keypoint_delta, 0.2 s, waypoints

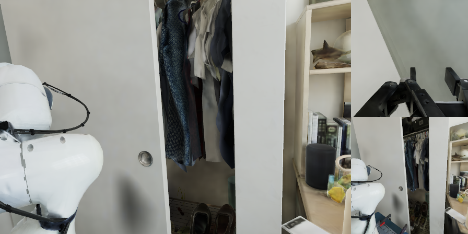R -853 238 1029, -1 66 76, -83 -42 36, 47. Camera 481, -1 17 99, 100 7 0

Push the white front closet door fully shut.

R496501500507500499501496504
